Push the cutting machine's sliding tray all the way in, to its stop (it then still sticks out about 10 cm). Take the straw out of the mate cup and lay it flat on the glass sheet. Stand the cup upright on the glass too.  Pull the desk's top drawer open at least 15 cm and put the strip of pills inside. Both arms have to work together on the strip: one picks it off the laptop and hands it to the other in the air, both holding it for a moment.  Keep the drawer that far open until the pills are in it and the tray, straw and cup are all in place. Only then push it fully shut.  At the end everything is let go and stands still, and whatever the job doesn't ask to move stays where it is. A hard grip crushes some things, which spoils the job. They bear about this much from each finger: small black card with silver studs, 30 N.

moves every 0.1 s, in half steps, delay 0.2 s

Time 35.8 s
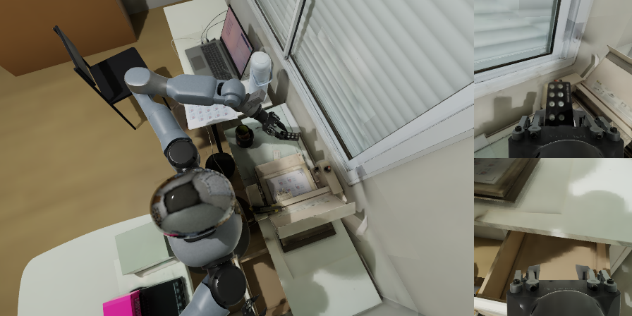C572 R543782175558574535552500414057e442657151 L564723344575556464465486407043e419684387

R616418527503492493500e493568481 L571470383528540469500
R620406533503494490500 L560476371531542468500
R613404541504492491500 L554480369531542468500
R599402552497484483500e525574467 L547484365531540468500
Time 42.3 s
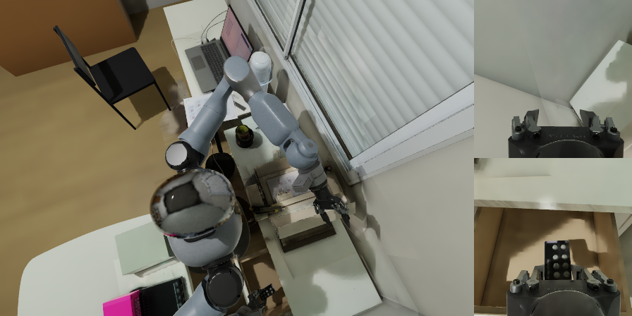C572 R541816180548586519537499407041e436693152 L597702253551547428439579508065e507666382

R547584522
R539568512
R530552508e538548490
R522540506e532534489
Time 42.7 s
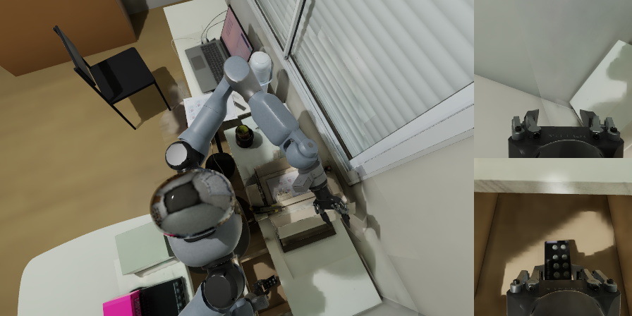C572 R549834185547587518536500407041e444712151 L597702253551547428439579508065e507666382

R521534508
R512520503500500500519
R504508500498500499519
R503500499498498499515
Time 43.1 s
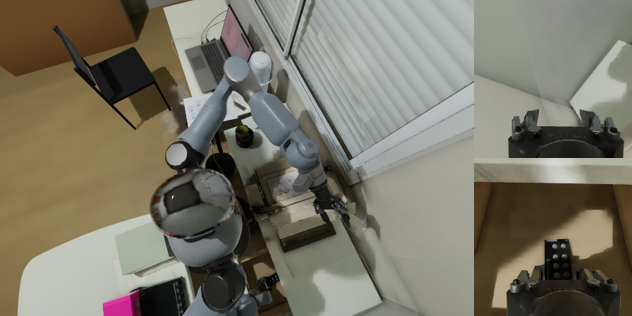C572 R552839186547587518536500407051e448718150 L596702253551547428439579508065e507666382

hold
hold
hold
R488476497
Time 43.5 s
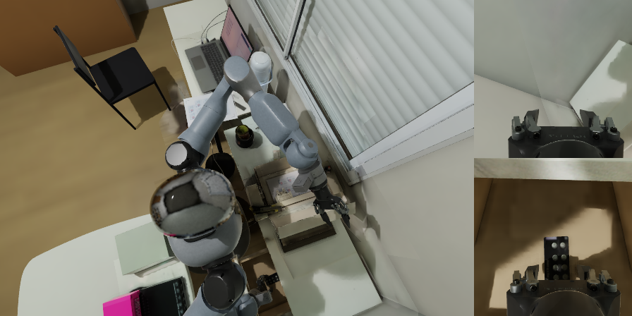C572 R552838186547587518536499407060e447715150 L596702253551547428439579508065e507666382

R476452491
R457418484
R444394482
R434380480
R433376479
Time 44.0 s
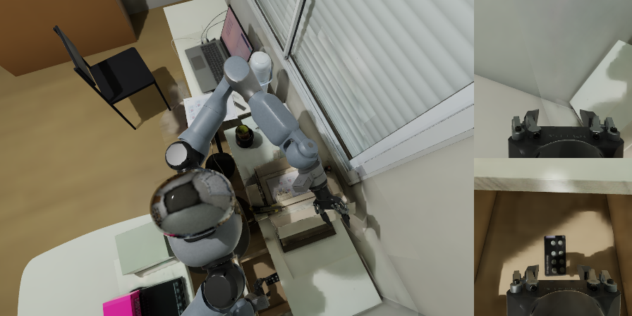C572 R544824182547587518536499407060e441701151 L596702253551547428439579508065e507666382

R416398471503500495500
R405422468506500487500
R391464459505502485500
R395490456504502482500
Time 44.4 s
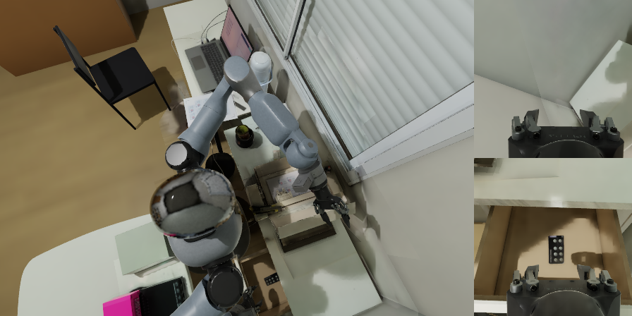C572 R529803178552583521537501407060e430676159 L596702253551547428439579508065e507666382

R414532466504504491500
R441560474502504496500e504528487
R479580492e516558461
R493598497
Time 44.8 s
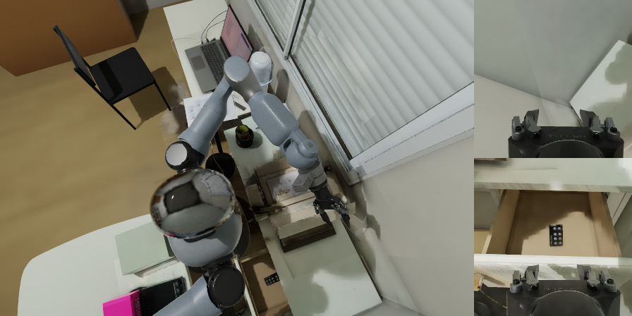C572 R514806172561576523536499407060e425671166 L596702253551547428439579508065e507666382

R512576503
R518554504
R514526502e519522474
R504510500e518502477
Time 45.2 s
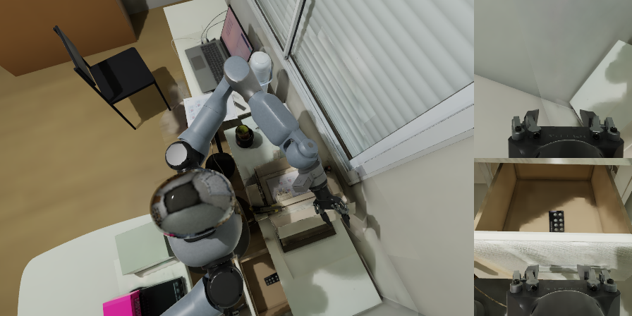C572 R515821173561576523536500407060e428682161 L596702253551547428439579508065e507666382

R496502500
R496502500
hold
hold
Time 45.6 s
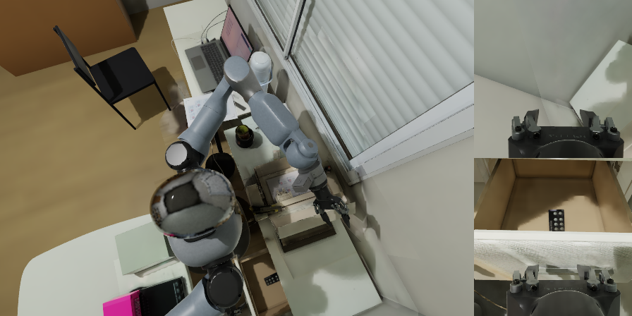C572 R515822173560576523536500407060e429684159 L596702253551547428439579508065e507666382

R510500503
R521500508
R535498515
R543496516e519510478
R565494522e524520474
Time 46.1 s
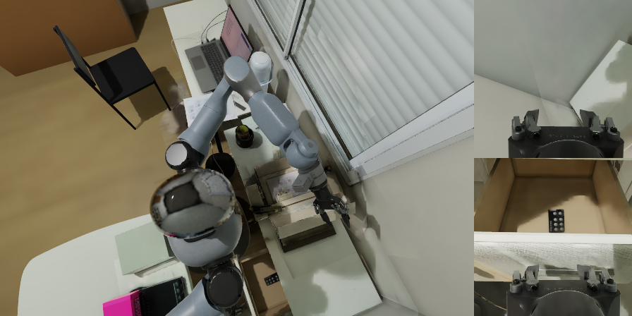C572 R517823174559577523536500407060e430685157 L596702253551547428439579508065e507666382

R586492534
R597490538503498495500
R597488538503498495500
R594488536
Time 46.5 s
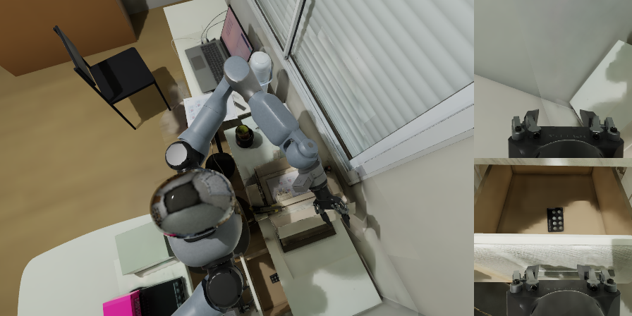C572 R530824177559578522535500406060e434691153 L596702253551547428439579508065e507666382

R594490536
R594490536
R592488535
R575488529
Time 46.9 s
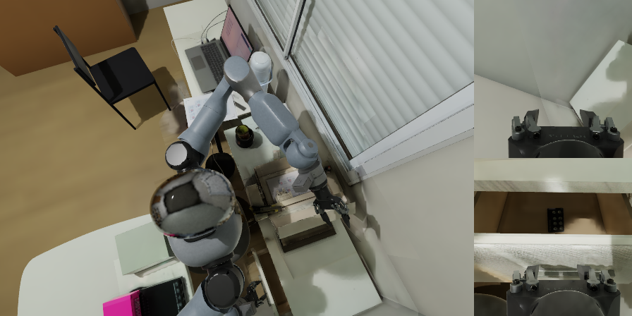C572 R546824183559578522536500407060e440700150 L596702253551547428439579508065e507666382

R561490525
R541494517
R532494513
R524494509
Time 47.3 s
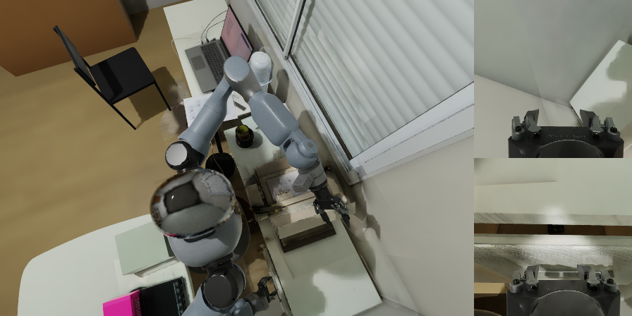C572 R557823187560577523536500407060e445708148 L596702253551547428439579508065e507666382

R524494509
R518494509
R513494506
R507496503
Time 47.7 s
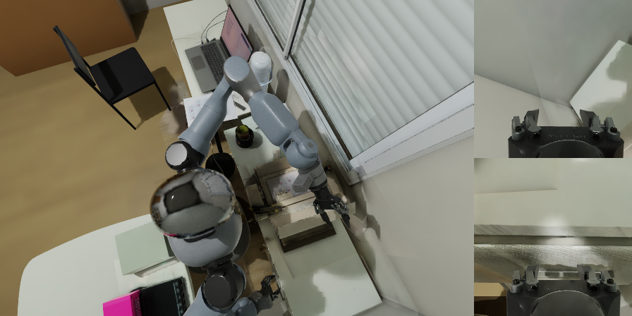C572 R560823188560577523536500407060e446710147 L596702253551547428439579508065e507666382

R506496505
R507494503
R507494503
R507496503
R507496503
R507494503
R507494503
R507494503
R507494503
R507494503
R490484497
R475474492
R457470484
R442474477
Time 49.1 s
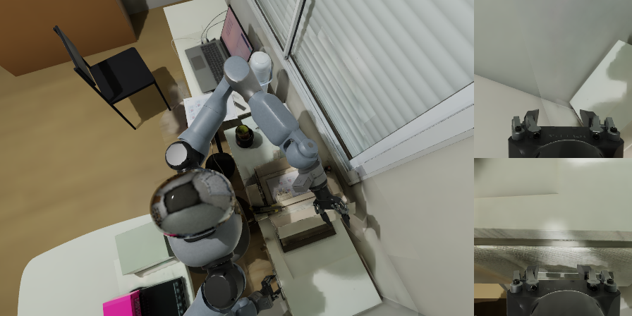C572 R558819188561576524536500407060e444706148 L596702253551547428439579508065e507666382

R450480478
R461486484
R478494490
R487502494
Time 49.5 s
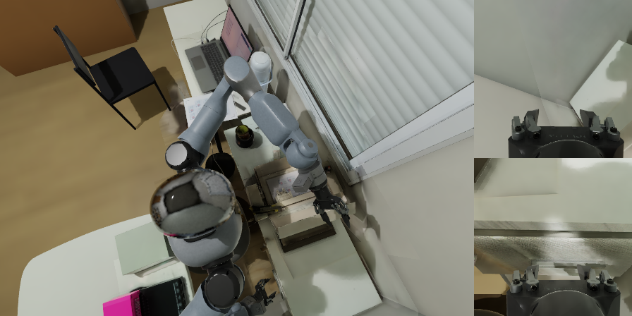C572 R551815185561576524536500407060e440698149 L596702253551547428439579508065e507666382

R493502497
R493504497
R494504495
R494504495
R494504495
R495502497
hold
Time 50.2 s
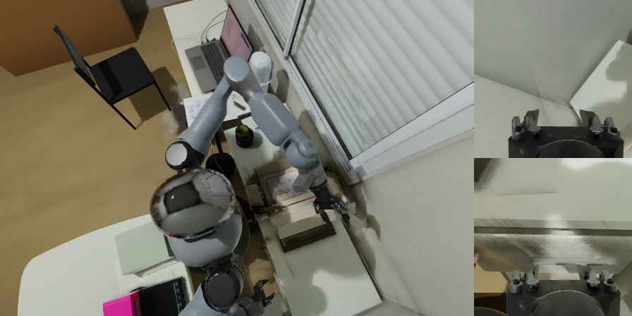C572 R550814185561576523536500407060e439697149 L596702253551547428439579508065e507666382

hold
hold
hold
hold
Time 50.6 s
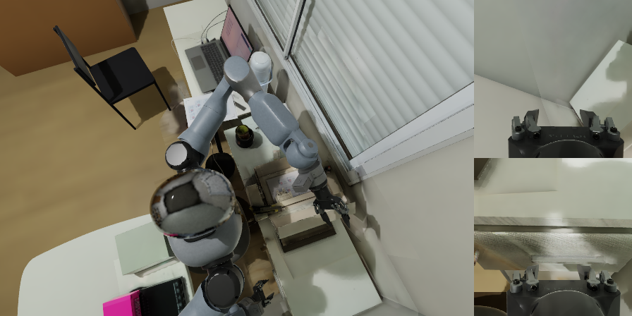C572 R550815185560576523536500407060e439696149 L596702253551547428439579508065e507666382

hold
hold
hold
hold
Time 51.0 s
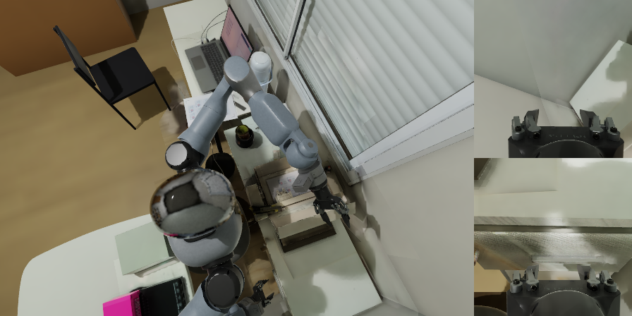C572 R550815185560576523536500407060e439696149 L596702253551547428439579508065e507666382

hold
hold
hold
hold
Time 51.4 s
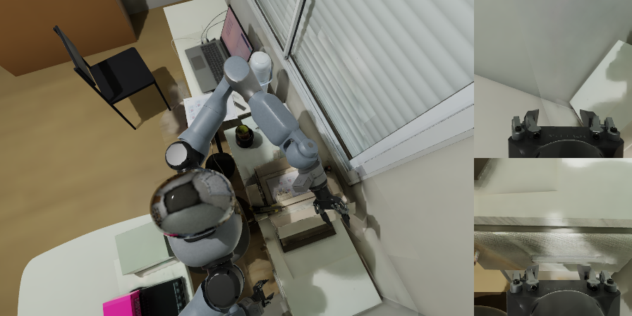C572 R550815185560576523536500407060e439696149 L596702253551547428439579508065e507666382

hold
hold
hold
hold
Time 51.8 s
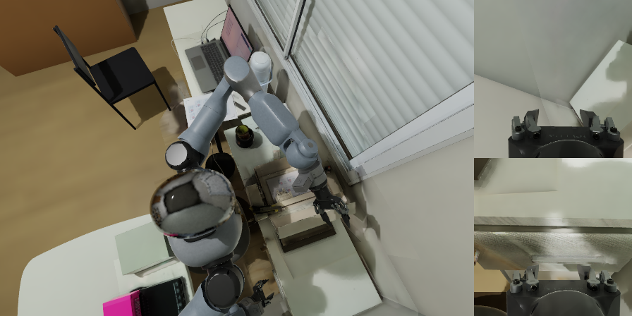C572 R550815185560576523536500407060e439696149 L596702253551547428439579508065e507666382

done
